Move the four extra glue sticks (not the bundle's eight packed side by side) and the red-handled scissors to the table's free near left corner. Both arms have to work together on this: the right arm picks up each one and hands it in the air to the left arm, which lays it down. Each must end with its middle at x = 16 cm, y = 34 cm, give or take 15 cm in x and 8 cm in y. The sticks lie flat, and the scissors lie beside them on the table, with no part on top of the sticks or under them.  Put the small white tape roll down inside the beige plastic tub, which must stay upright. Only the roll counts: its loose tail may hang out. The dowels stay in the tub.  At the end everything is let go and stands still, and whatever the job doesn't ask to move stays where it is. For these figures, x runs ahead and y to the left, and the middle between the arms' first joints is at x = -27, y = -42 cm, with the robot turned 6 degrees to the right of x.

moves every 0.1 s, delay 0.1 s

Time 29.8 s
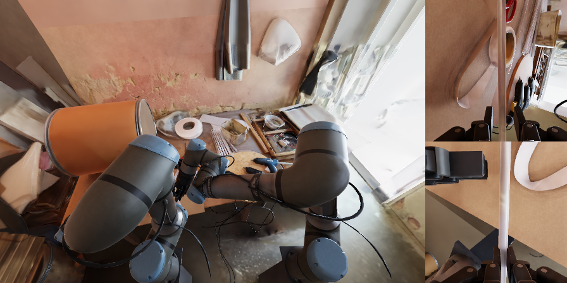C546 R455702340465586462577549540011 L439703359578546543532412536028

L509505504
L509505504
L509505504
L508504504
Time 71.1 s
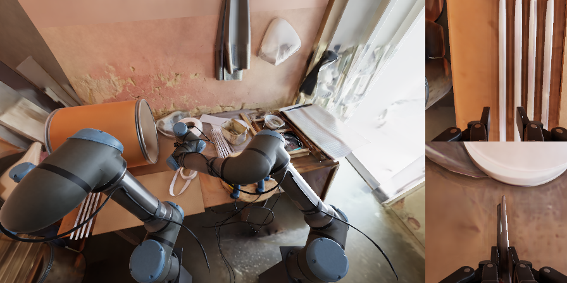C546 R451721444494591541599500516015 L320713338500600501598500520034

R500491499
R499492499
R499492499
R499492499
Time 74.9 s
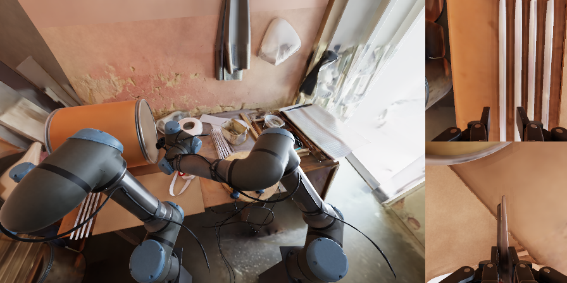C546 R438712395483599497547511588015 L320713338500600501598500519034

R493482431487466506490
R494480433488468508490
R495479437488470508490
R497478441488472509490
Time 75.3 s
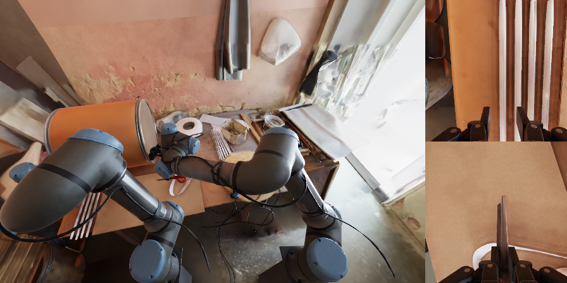C546 R436706370482595473505528596015 L320713338500600501598500519034

R498479447489475509490
R500480453490478509490
R500482460492482508490
R500485468493486507490
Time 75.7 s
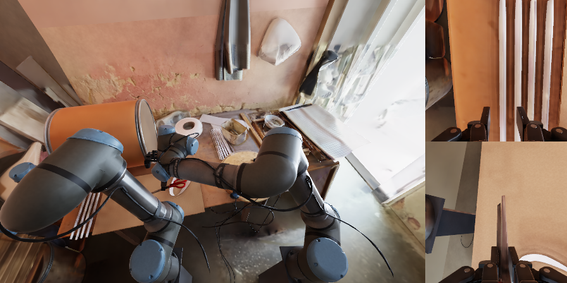C546 R436698352483588455472539588015 L320713338500600501598500519034

R500488476495490506490
R500493486497494504490
R501497493499497502490
R500499498
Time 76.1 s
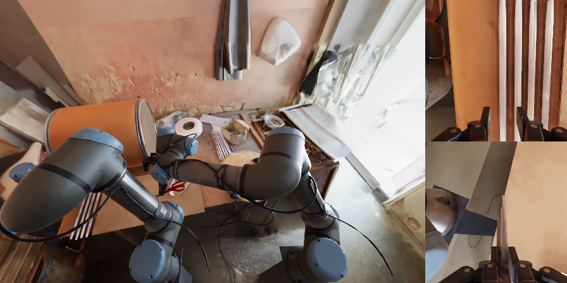C546 R436694344483584449460542581015 L320713338500600501598500519034

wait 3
L504499500500501499500
L514499501500505496500
L529497502501510492500
L545495504502516489500
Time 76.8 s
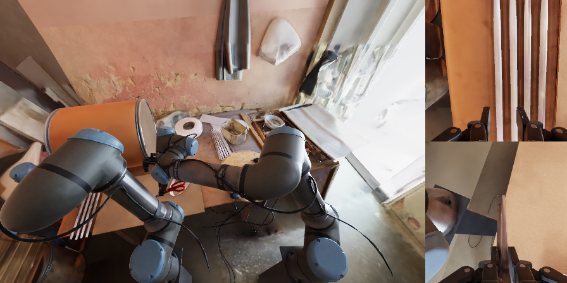C546 R436694344483584448459542581015 L323713338503600501599497516034

L559492504503520486500
L571490504505524484500
L580486503507526482500
L586483502509527480500
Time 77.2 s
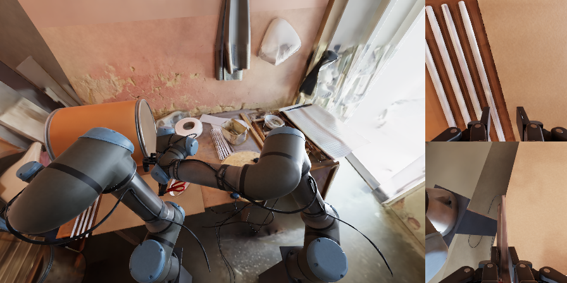C546 R436694344483584448459542581015 L348710340525597503596476485034

L591480501510527479500
L593478499512527479500
L593475498514526479500
L589474496515524480500
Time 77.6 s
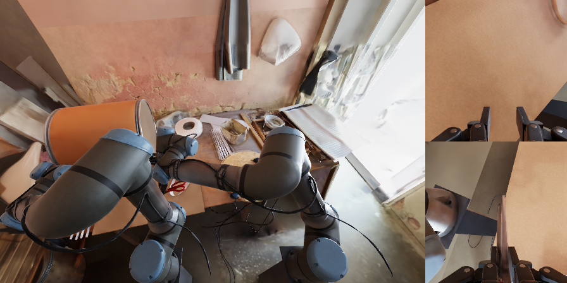C546 R436694344483584448459542581015 L377704341548588504579459455034

L583473496515521481500
L575475495514518483500
L565476496513515485500
L553480496512512487500
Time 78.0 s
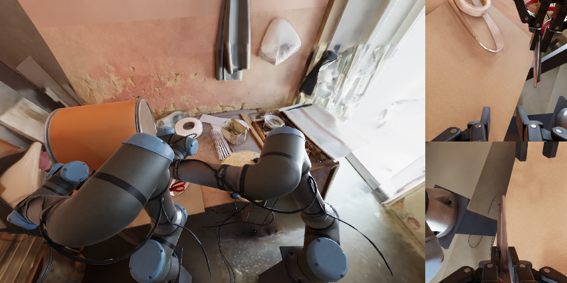C546 R436694344483584448459542581015 L406694340568574504553455429034

L539484497509508490500
L524490497506505494500
L511495498502502498500
L504499499
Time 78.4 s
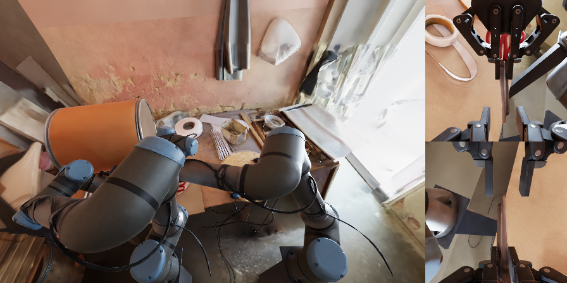C546 R436694344483584448459542581015 L419689339576565504541457419034

hold
hold
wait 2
L504503500
L508506500
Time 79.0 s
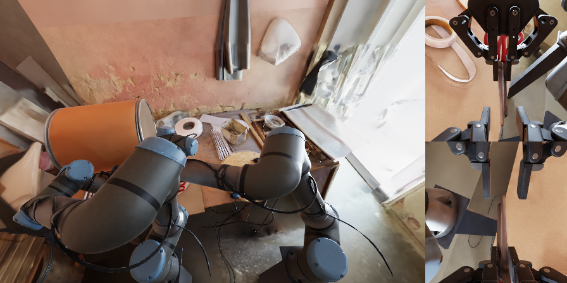C546 R436694344483584448459542581015 L420689339576565504541457419034

L512509500
L512509500
L512509500
L511509500
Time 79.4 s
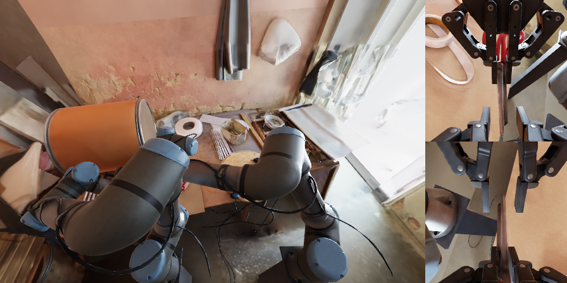C546 R436694344483584448459542581015 L424692339576565504541457419034

L509507501
L506505501
L503502501
hold
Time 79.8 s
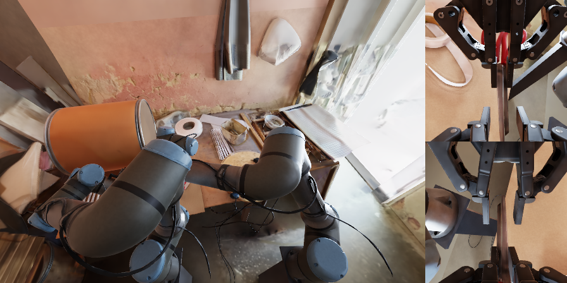C546 R436694344483584448459542581015 L427695339576565504541457419034

L500500500500500500466
L500499500500500500466
L500499500500500500468
L500499500500500500485
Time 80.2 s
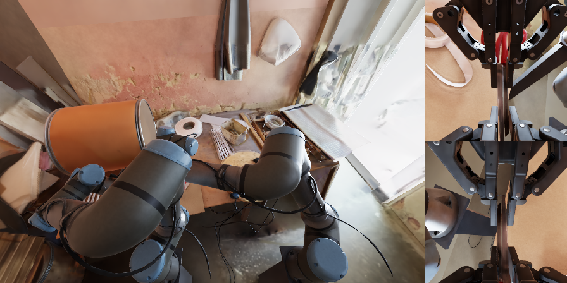C546 R436694344483584448459542581015 L427695339576565504541457419014

L500500500500500500488
L500500500500500500488
R500500500500500500523 L500500500500500500488
R501499501500500500523
